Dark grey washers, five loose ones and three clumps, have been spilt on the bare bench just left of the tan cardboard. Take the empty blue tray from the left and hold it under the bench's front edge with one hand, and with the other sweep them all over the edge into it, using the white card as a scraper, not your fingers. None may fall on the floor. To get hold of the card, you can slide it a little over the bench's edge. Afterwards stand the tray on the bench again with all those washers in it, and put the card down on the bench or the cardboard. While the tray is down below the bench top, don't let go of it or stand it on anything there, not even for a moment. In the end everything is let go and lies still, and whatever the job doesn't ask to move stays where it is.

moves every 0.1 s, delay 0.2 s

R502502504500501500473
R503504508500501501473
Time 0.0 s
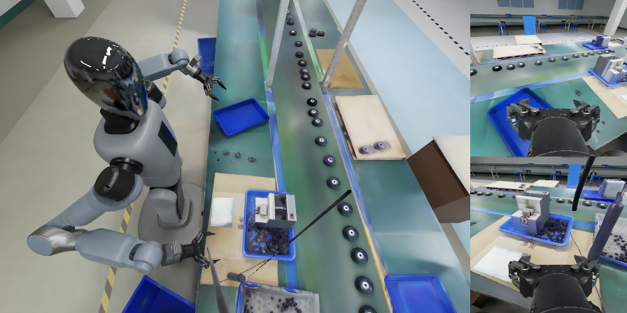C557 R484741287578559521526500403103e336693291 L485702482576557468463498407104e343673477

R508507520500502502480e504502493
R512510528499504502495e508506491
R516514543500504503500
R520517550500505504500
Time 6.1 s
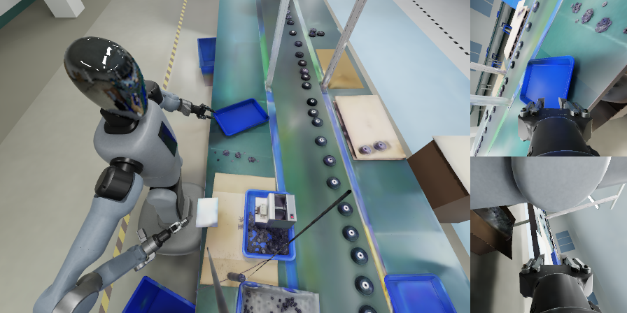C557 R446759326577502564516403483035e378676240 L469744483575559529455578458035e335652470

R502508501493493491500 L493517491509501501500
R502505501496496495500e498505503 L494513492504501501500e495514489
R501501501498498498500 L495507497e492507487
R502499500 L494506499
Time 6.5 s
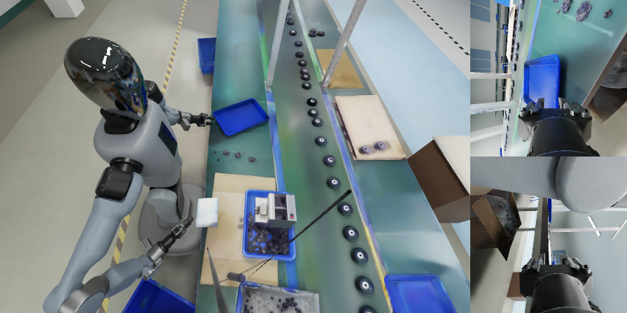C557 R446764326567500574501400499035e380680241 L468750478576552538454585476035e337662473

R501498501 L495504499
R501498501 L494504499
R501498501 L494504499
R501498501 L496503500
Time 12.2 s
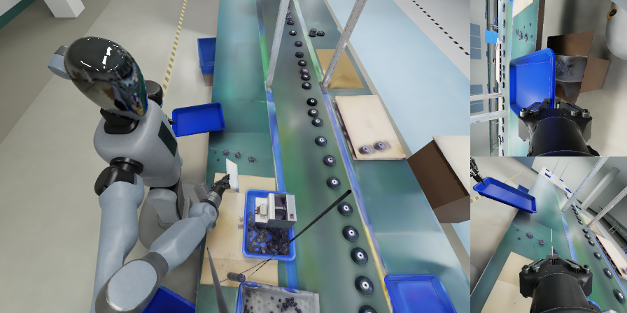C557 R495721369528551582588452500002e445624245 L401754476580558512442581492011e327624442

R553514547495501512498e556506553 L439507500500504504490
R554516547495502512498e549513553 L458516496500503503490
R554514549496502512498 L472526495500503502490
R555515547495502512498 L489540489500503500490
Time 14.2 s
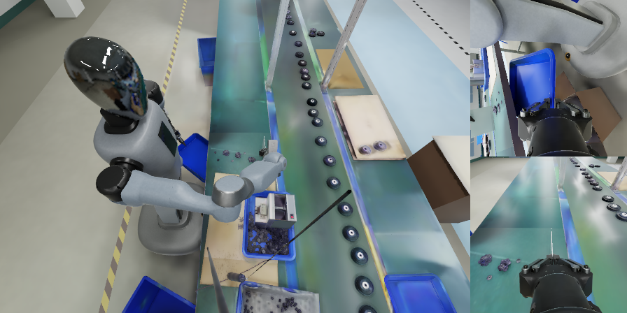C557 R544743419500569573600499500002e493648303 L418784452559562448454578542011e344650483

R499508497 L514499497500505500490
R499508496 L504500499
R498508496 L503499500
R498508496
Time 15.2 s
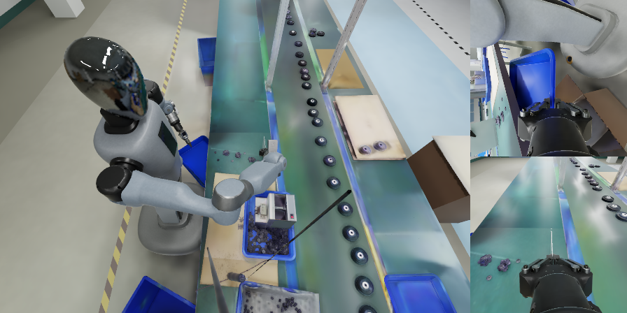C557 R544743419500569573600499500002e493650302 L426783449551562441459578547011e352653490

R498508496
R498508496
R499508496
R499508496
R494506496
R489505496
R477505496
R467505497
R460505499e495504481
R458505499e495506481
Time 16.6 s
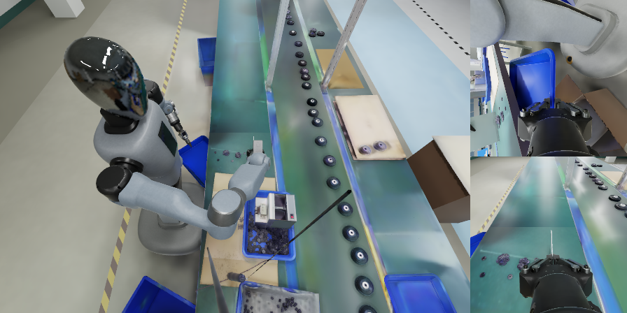C557 R528743418502569572600498499002e491649292 L426783450552562441459578547011e352652490

R457504498
R458504498
R458504498
R459504498
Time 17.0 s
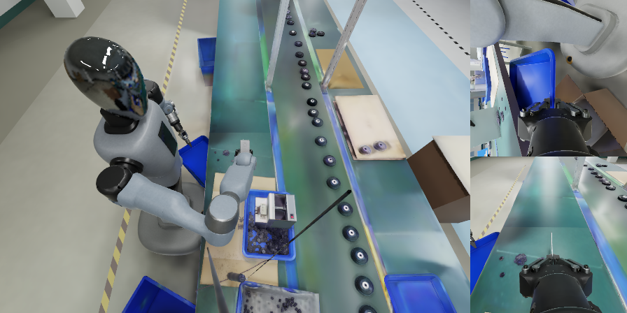C557 R513743419502569572600498499002e489649287 L426783450552562441459578547011e352652490

R458504499
R458503498
R458503498
R459503498
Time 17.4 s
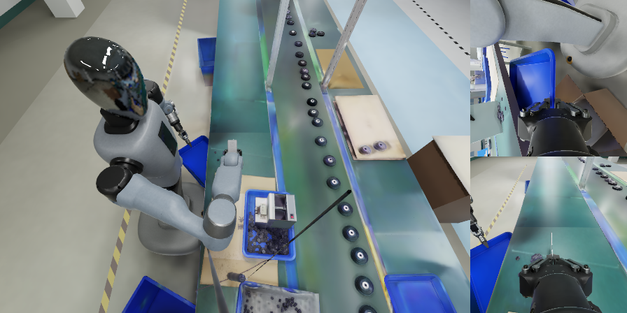C557 R496743419502569572600498499002e488650284 L426783450552562441459578547011e352652490

R461503498
R463503498
R469503498
R472503498
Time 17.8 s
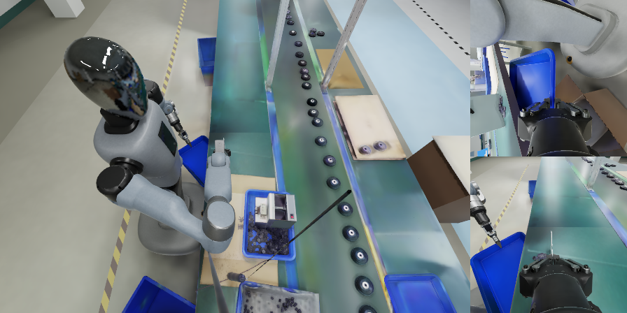C557 R482743419501569572600499499002e487652283 L426783450552562441459578547011e352652490

R475502498
R474502498
R474502499e503498507
R475502499e504496508
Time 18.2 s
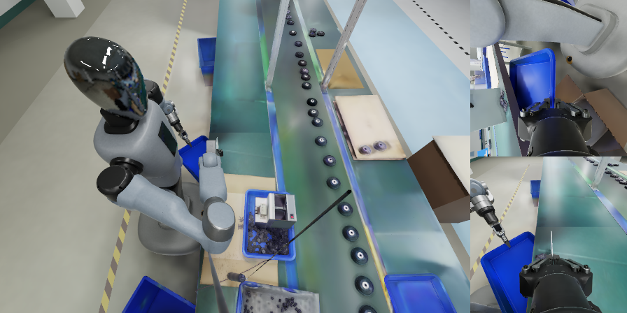C557 R472743418501569572600499499002e487654283 L426783450552562441459578547011e352652490

R478502499
R482501499
R484501499
R486501499
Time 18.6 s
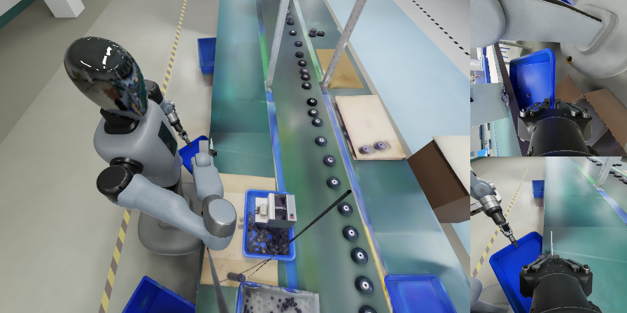C557 R465743418501569572600499499002e488653285 L426783450552562441459578547011e352652490

R486501499e503496507
R486501499e503494508
R487500499
R487499499
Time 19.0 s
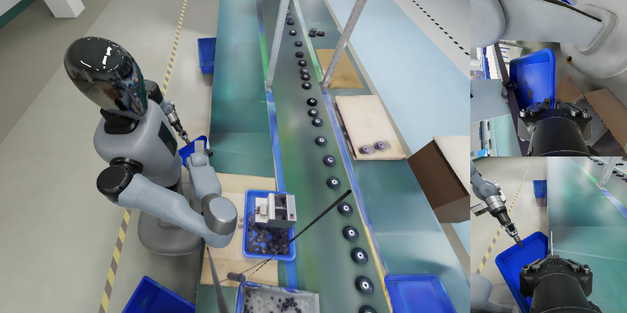C557 R459743418500570572600500500002e489654287 L426783450551562441459578547011e352652490

R490492499
R493486499
R499476501
R501471501
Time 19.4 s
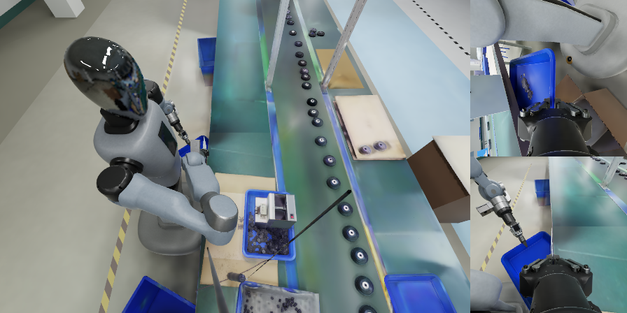C557 R454741418500570571600500500002e489653288 L426783450551562441459578547011e352652490

R501476501
R500484500
R500494499
R501498500
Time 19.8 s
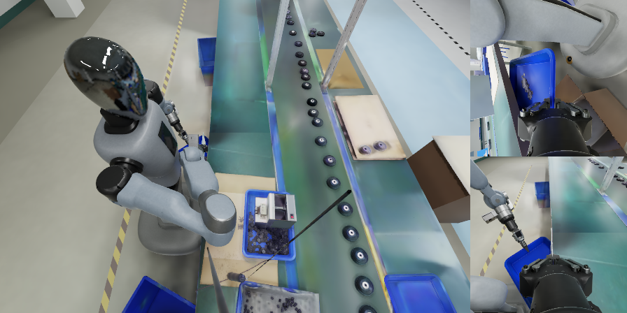C557 R454732418500570572600500500002e489648287 L426783450551562441459578547011e352652490

hold
hold
R502500498 L496500502500498500490
R503500496500500499498 L492500503500497500490
R506500492501500498498 L481501506500492500490
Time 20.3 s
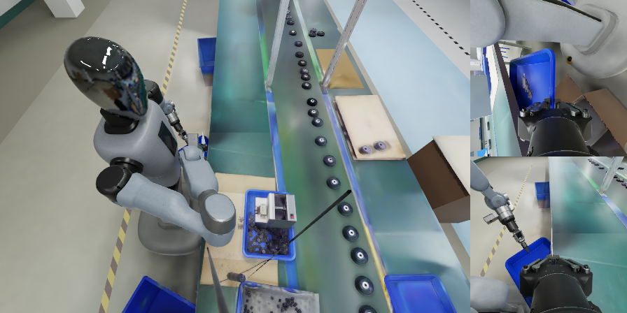C557 R454731418500570572600500500002e488647286 L426783450552562441458578546011e351652489

R507500488501499497498 L473501508500488500490
R511499483500500496498 L462502511500484501490
R513498480501500495498 L459501513501482500490
R516498475501500494498 L455502513501482501490
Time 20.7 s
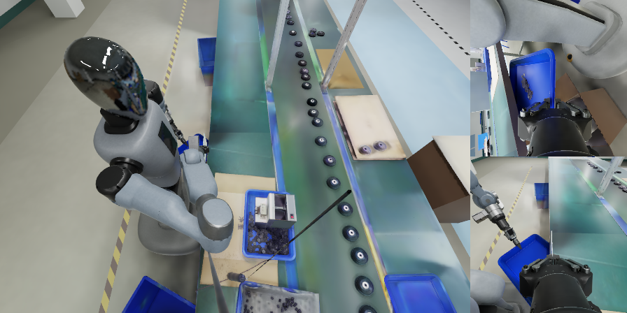C557 R457730415502569572600497501002e487645282 L419783451558562447454579541011e346651485

R519499471501500493498 L455502513500482501490
R521498468502500492498 L456502515500481501490
R522499466501500492498 L455503514501481501490
R522499465501500492498 L455502514501481501490
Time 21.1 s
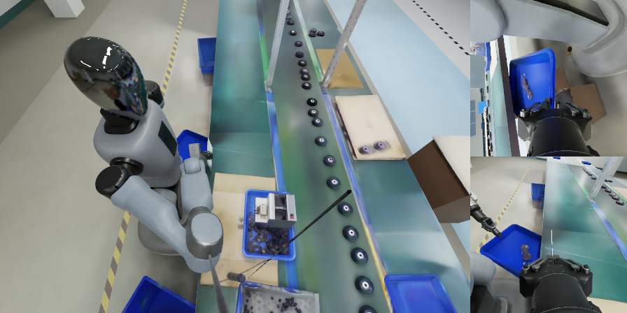C557 R465729404509567574599486501002e478640269 L400783457572561467444579526011e334647470

R523497466502501491498 L455502514500481501490e488500475
R523498465501501491498 L457499514500483501490e491498478
R522498465501500492498 L459497513500484501490
R523499465502500492498 L470482514500488501490
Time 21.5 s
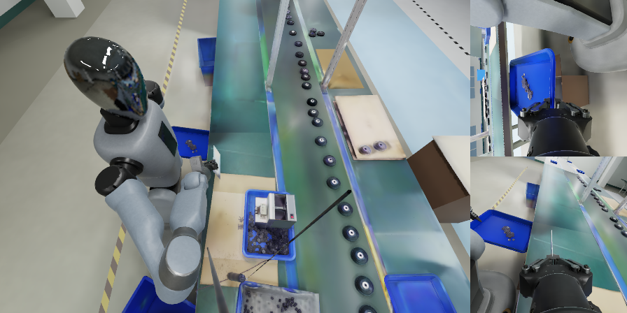C557 R474728389517563576596472501002e464636254 L383783463578561488439579509011e328646458

R524501464501501491498 L478470514500492501490
R521503463501502490498 L490455516501495500490
R518504463501502489498e452512476 L497447515501497500490
R513508462500502489498 L506453513500498500490
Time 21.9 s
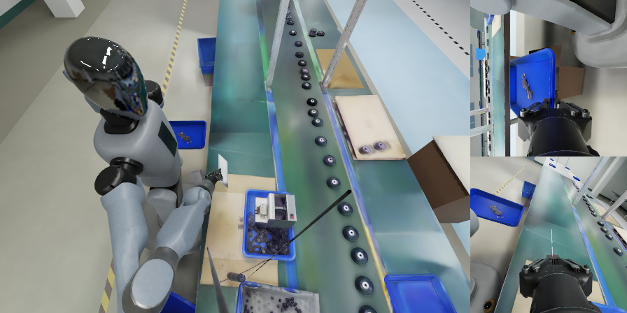C557 R482727377523559577592462501002e450635243 L372776468578562500438578499011e326640452

R509509463500502489498 L512465511
R504511465500502489498 L529481508
R502512466500502488498 L542492507
R498514467499502488498 L559496505e500498497
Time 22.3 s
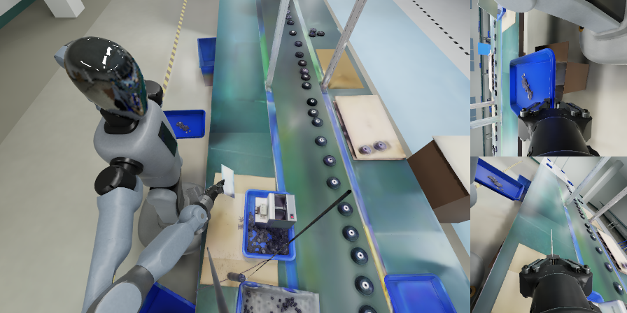C557 R487729361536552577583444500002e426642234 L374757475578563504437578497011e330623451

R496515467499502489498 L565498506e496504494
R492517470499502489498 L570497508500501498490
R490519470499503489498 L570498507500502498490
R487519471499503490498 L570498506500503498490e493522500
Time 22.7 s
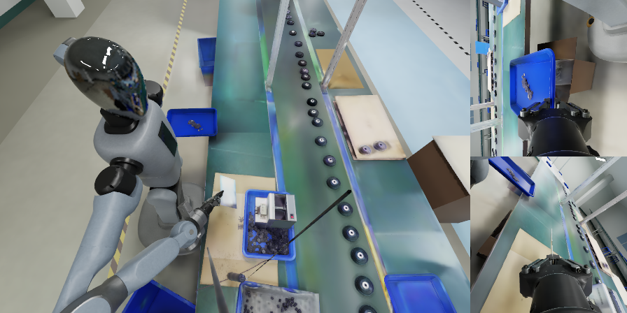C557 R485734348546545577570429500002e405649231 L396756478577563504437577497011e331622451

R487520470498503490498 L569498505500503498490e489531496
R487519472498502490498 L570496508501501497490
R487519473499502490498 L570497507
R489518476499502491498 L569498506500502498490e501540520
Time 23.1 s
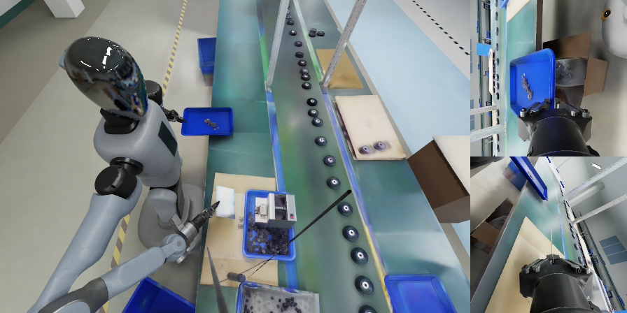C557 R481739338554538575558419500002e391653233 L419757482578563502437578498011e329628453

R490518479498502493498 L569498506500503498490e504545521
R494516484499501495498 L567496508
R496516489499501497498 L564496508
R498515492 L550500505
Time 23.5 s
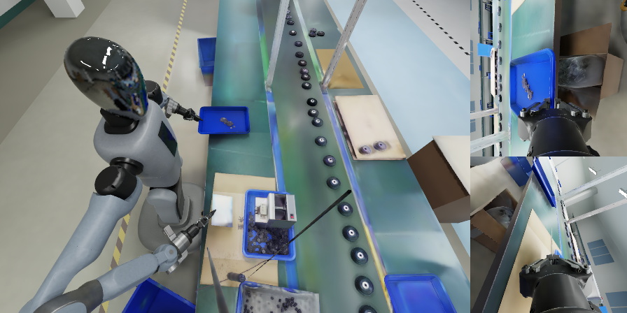C557 R477745329561531573546411500002e386655234 L446758485578562501438578498011e330643462

R498513495 L539502504
R499512496500500499498 L522509504
R500513497 L511513503501501500490
R501511497 L503514502
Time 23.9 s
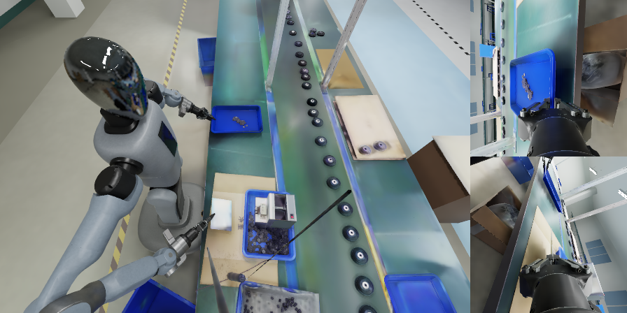C557 R475751326562530572543410500002e386658234 L468758487579561500439579499011e337656474

R500508498 L502512502
R500504499 L502507501
R499503499 L502502501
R499502499 L502499501
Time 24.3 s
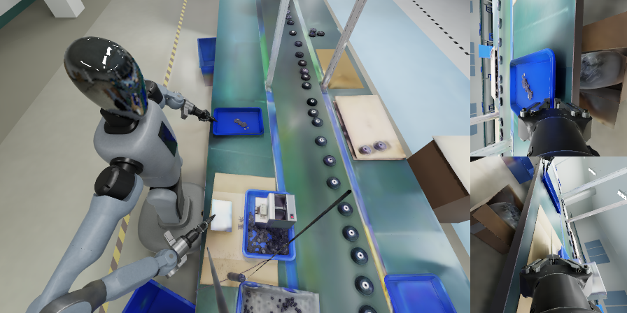C557 R475754326563529572542409500002e384663235 L470763488579561500439579500011e340660477

R499502499 L501499501
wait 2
R499501499500500500526 L501500501500500500517
R500500499500500500526 L501500501500500500517
R500500500500500500520 L500500500500500500515
R500500500500500500506 L498501500499500500505
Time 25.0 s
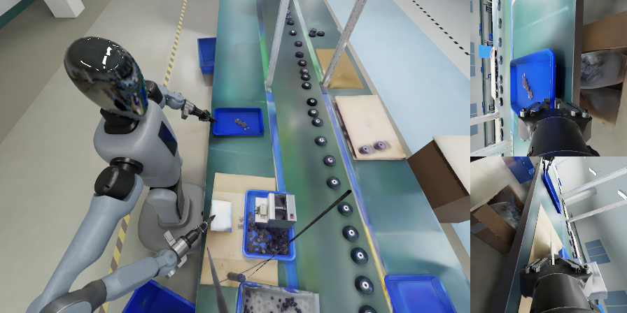C557 R475755326563529572542409500014e384663236 L470763488579561500439579500017e340660477

L498502500
L498502501
hold
hold
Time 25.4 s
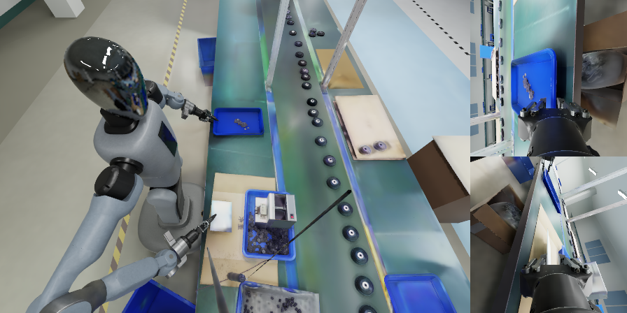C557 R475755326563529572542409500027e384663236 L470763488579561500439579500027e340660477

R497501498499501502500 L495498500
R494501497499502504500 L491494500
R488500496498503508500 L486488500
R483501494498504512500 L483483499
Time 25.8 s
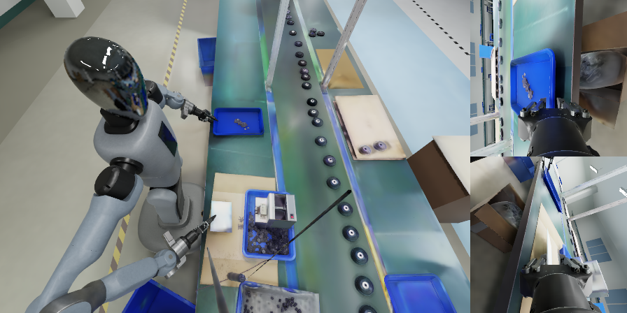C557 R474755325563531571544410500027e384661235 L469763488579561500439579500027e339659476

R478501496498503513500 L480480499501500500533
R477501495497504513500 L480476498501500500533
R476491490497506507533 L480473498500501500523
R475482488498505501533 L480471499500501500507
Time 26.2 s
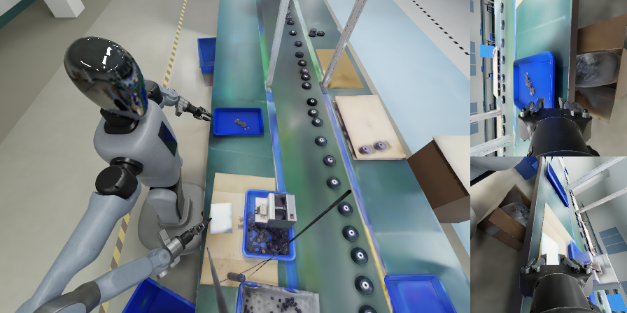C557 R468757321561544566559419501027e385650235 L461756488579561500439579500044e334651470

R473480486498505498522 L485478500e487488473
R474478484497505496506e434481541 L491486498e488501475
R481483489498504497500e443490539 L499492499
R491488493499503497500 L502497499
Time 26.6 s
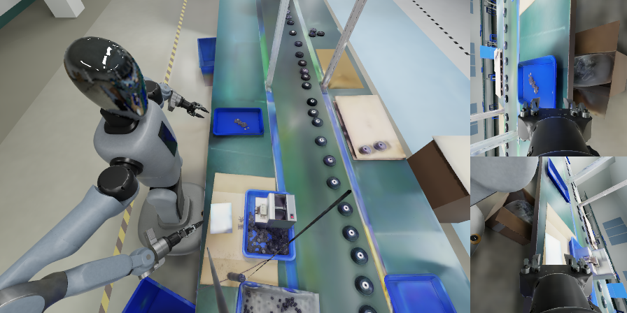C557 R457751315564548560560420500059e364642243 L453747488579562500438579500059e330642461

R498493498 L502499499e497508494
R499498499e492501507 Le497507494
Re493503505 L502498500
R502499500
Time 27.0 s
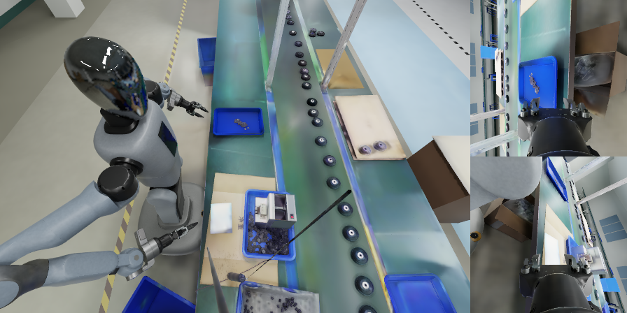C557 R452747313567547557558418499059e351639253 L453746488579562500438579500059e328644458

hold
hold
hold
hold
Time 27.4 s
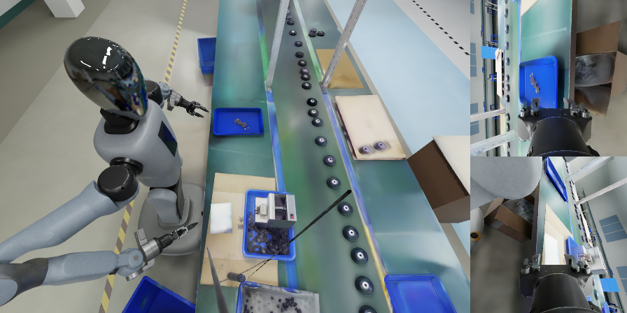C557 R452747313568547557557418499059e349640254 L453745488579561500439579500059e328644457

hold
hold
hold
hold
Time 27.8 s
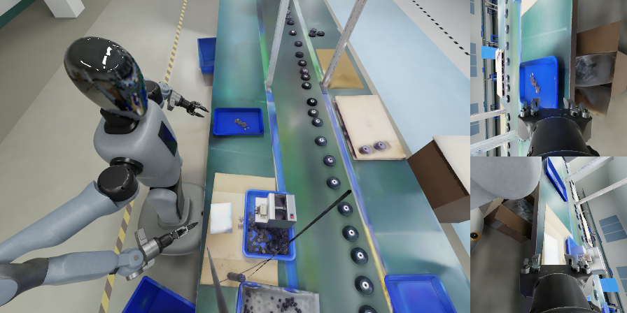C557 R453747313568547557557418499059e349640254 L453745488579561500439579500059e328645457

hold
hold
hold
hold
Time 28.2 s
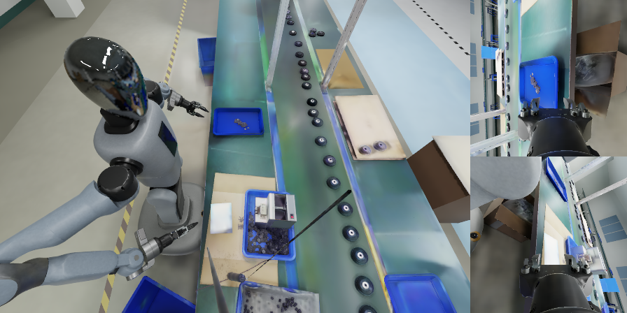C557 R453747313568547557557418499059e349640254 L453745488579561500439579500059e328645457

hold
hold
hold
hold
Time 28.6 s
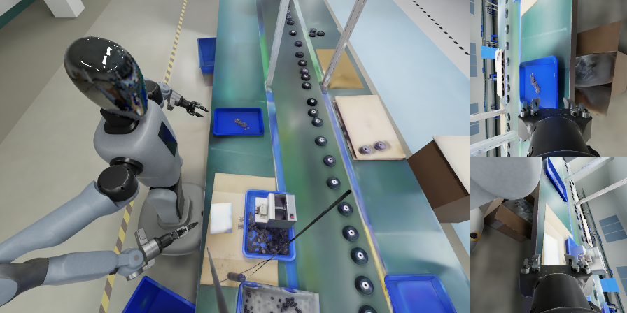C557 R453747313568547557557418499059e349640254 L453745488579561500439579500059e328645457

done
